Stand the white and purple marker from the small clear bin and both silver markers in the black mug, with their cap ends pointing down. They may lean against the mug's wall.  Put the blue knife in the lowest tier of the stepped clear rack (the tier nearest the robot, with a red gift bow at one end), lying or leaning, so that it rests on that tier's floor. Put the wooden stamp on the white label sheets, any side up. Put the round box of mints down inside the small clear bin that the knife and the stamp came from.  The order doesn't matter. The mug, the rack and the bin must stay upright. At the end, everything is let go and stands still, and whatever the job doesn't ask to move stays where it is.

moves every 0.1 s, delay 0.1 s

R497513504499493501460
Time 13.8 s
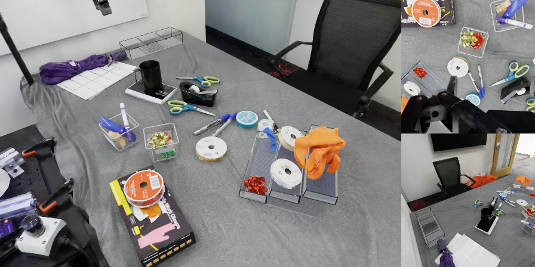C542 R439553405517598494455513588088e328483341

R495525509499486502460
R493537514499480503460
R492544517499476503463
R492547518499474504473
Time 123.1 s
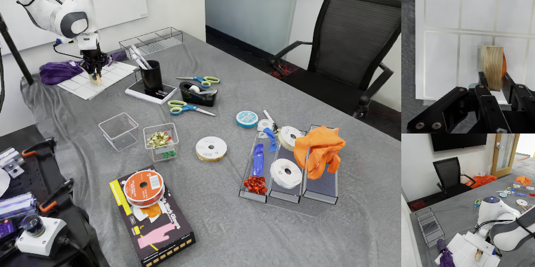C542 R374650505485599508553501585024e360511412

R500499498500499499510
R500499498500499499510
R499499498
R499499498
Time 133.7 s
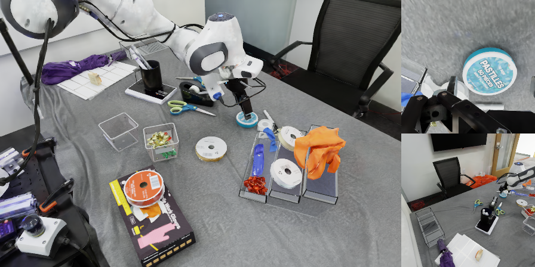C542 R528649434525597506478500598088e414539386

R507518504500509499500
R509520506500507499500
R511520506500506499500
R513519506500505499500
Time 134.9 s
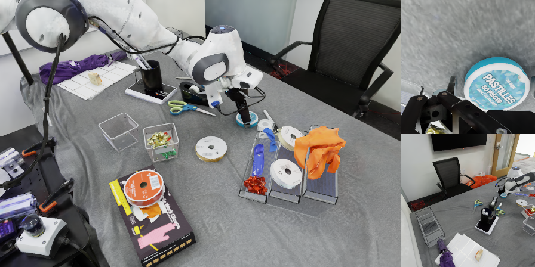C542 R530659434525597503488500599088e415548388

R507505504
R507505504
R506505503
R507503504
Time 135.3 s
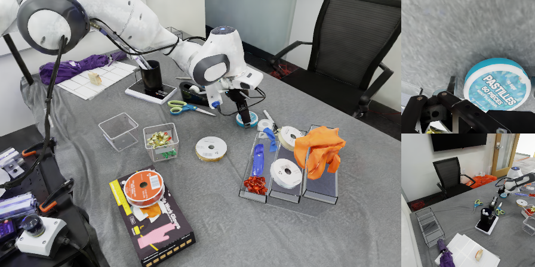C542 R530660434525597502488500599088e415549388

R508500504
R507497504
R505495503
R502496502
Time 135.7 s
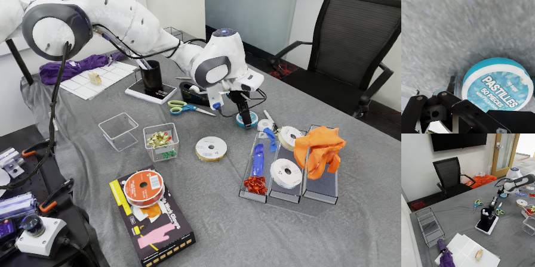C542 R532661435525597502490500599088e415552388

R500497500
hold
R498500499
R498500499
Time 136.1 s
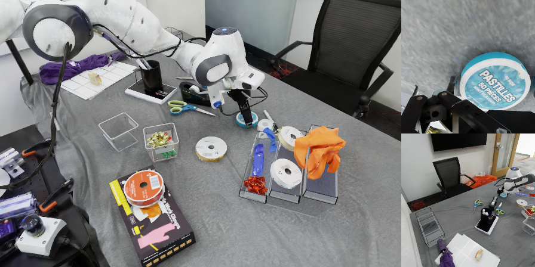C542 R532660436526597503490500599088e415553388

R498500499
R498500499
R498500499
R498500499
R498500499
R498500499
R498500499500500500460
R499499499500500500460
R499499500500500500460
R499499500500500500460
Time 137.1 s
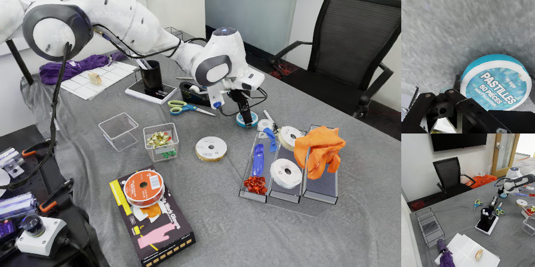C542 R532661435526597502490500599077e415553388

R499498500500500500460
R499498500500500500460
hold
hold
hold
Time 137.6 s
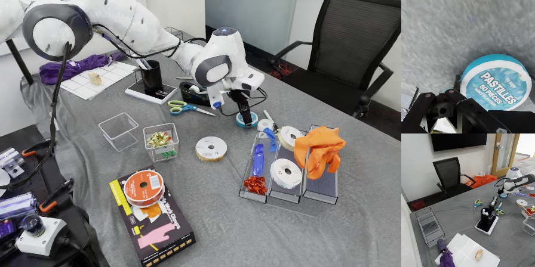C542 R532661435526597502490500599077e415553389

hold
hold
hold
hold
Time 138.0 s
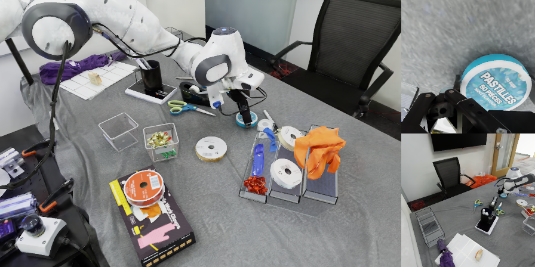C542 R532660435525597502490500599077e415552389

hold
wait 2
R501487500
R501473500
R498460500
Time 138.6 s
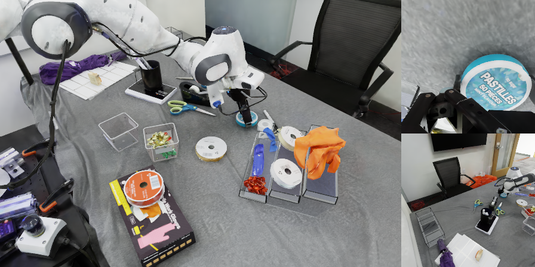C542 R532659435526597502490500599077e415551388

R493453499
R480455496499500502490
R468459493499500504490
R457468490499501505490
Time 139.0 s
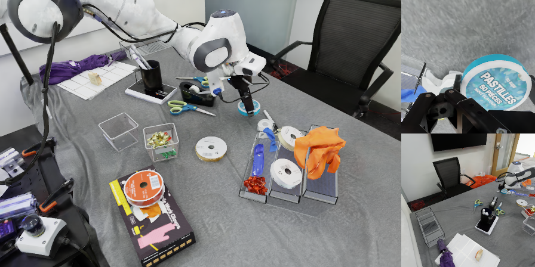C542 R532646436528596504490499599077e413541388

R450474488499501505490
R446478488499502505490
R445480488499501504490
R446480489499501503490
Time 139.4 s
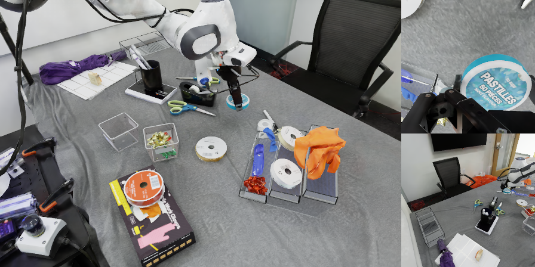C542 R520639433523597502492500600077e407526387

R446480489500501503490
R447480490500501503490
R448480490
R449481491500501502490
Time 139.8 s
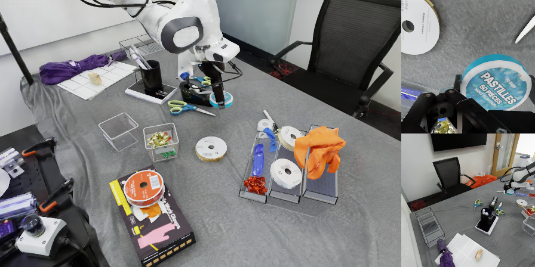C542 R506634430518598501494500600077e400514385

R450481491
R450482492500501502490
R451483492
R451484492500500501490
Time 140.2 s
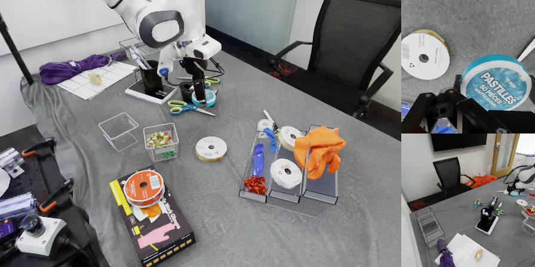C542 R491630426514599501496500600077e391504381

R452484492500500501490
R452485492500500501490
R453486493500500501490
R454487493500500500490
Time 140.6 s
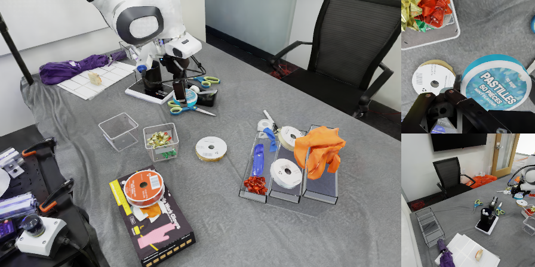C542 R476627423510599501499499600077e383496377

R454488493499500500490
R455490493499500500490
R455491493499500500490
R456493493499499500490
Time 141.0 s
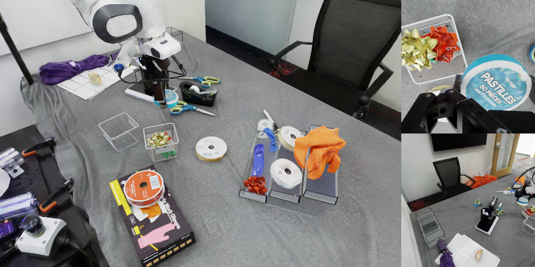C542 R461625420506600500501499600077e375490372

R457495493500499500490
R458498493500499500490
R459500494500500499490
R459503495500500499490
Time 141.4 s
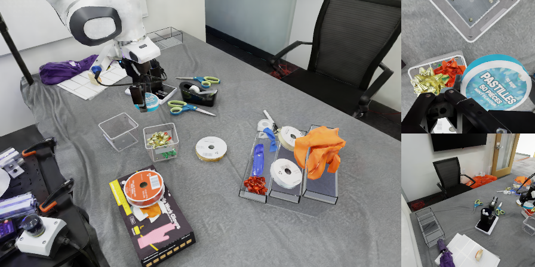C542 R446626416503600500503500600077e368486368

R460505497500499499490
R474502500
R478503501500498498490
R482503502500498498490
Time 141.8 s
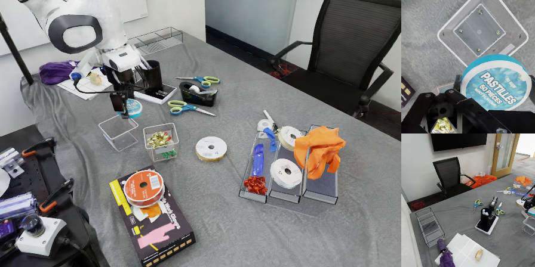C542 R433629412500600500505500600077e363484365

R483504503500499498490
R489502505
R492502506
R495501507500498498490
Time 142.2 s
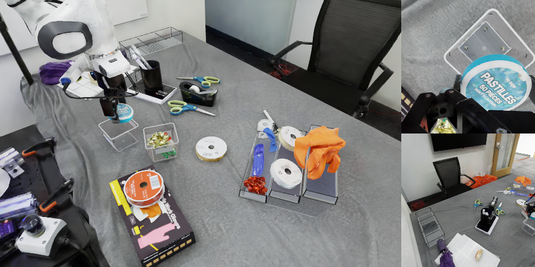C542 R427632410499600499506501600077e361483363

R497501507500498498490
R498501508501498498490
R499501508501498498490
R499501509501498498490
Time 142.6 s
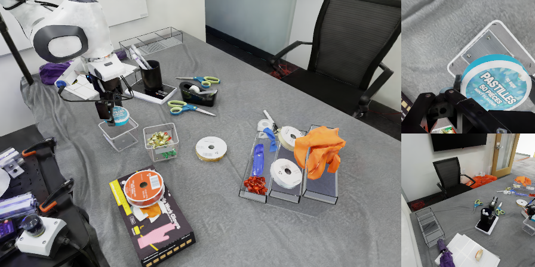C542 R423634409498600499506501600077e361483363

R499501509501498498490
R500500510501498498490
R502498511501498498490
R505497512501498498490
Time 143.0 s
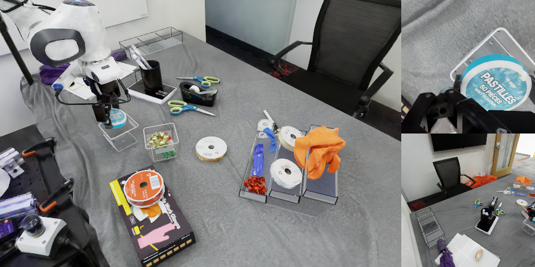C542 R421635408498600499506502600077e361483363

R506496512501498497490
R507496512501498497490
R507496512501498497490
R506496510
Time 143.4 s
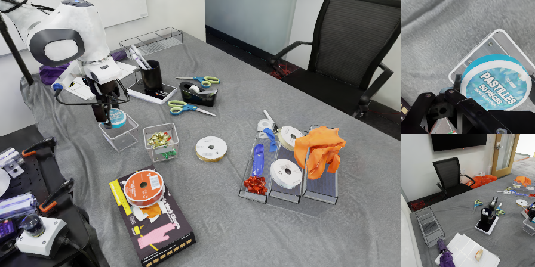C542 R421635409499600499506501600077e361483363

R506497506
R506498503
R505499501
R504500499
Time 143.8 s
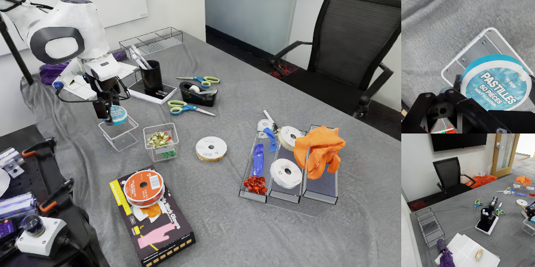C542 R422634412500600500505500600077e360483364

R502501498
R501502498
R501502498
R501502498
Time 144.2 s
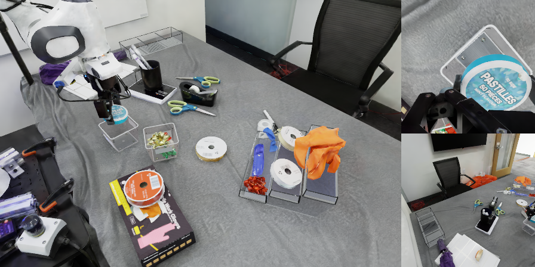C542 R422634412501600500504500600077e360483364

R500502499
R500502499
hold
hold
hold
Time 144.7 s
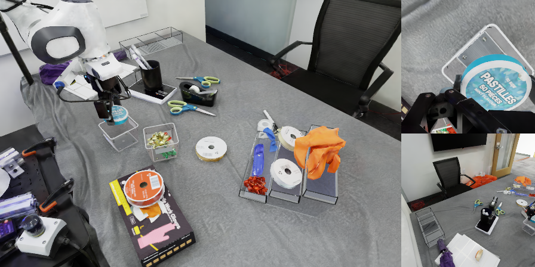C542 R422634411501600500505500600077e360483364

hold
hold
hold
hold
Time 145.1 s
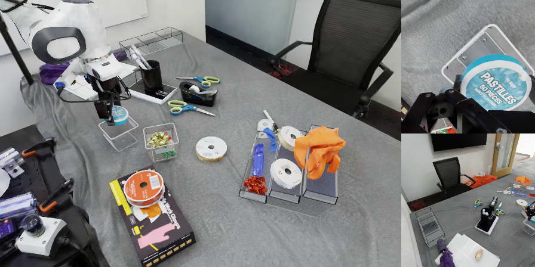C542 R422634411500600499504501600077e361484364

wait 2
R499510499500501501490
R499520498500502501490
R499530498
R501534501
R502530503502502499490
R503527504502502499490
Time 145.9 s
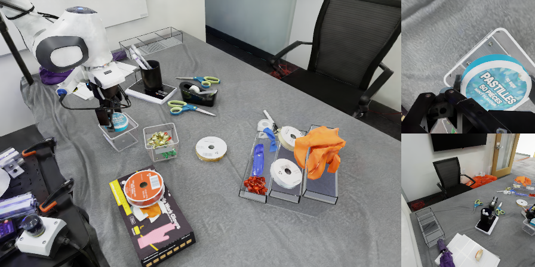C542 R421641410499600498505502600077e365485368

R504522504502502499490
R504519504502502499490
R504516504503502499490
R504512504503501498490
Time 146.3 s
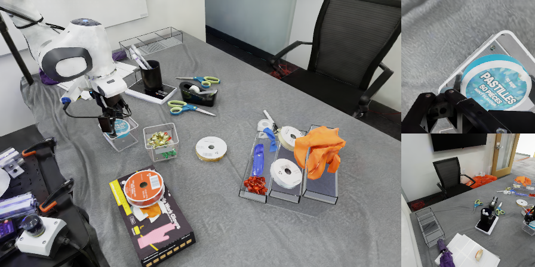C542 R421648410498600497506503600077e371488373

R504511503503501498490
R504510502
R503510502
R503509501
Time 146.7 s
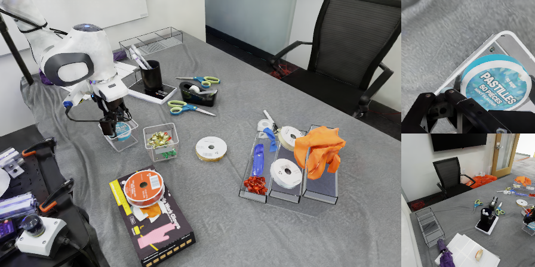C542 R421651410499600498507502600077e373490375

R503507501
R503504501
R504502501
R504501501
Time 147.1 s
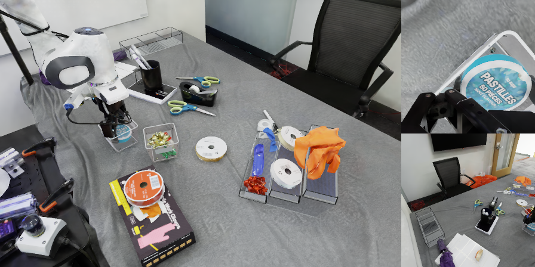C542 R421652410499600498507502600077e375491377

R503501501
R503501501
R502501501
hold
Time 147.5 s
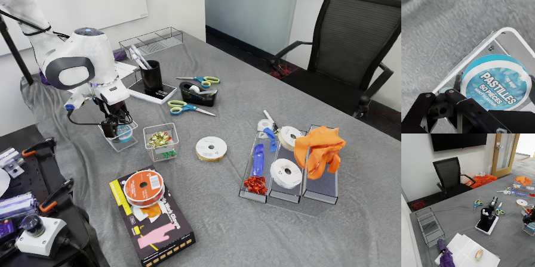C542 R422653411499600499507501600077e375491377

hold
hold
R498499499
R498499499
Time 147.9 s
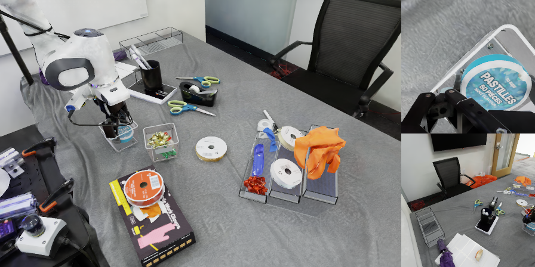C542 R423653411500600500507500600077e376492377

R498499499
R498499499
R499498499
R499498500
R499498500500500500514
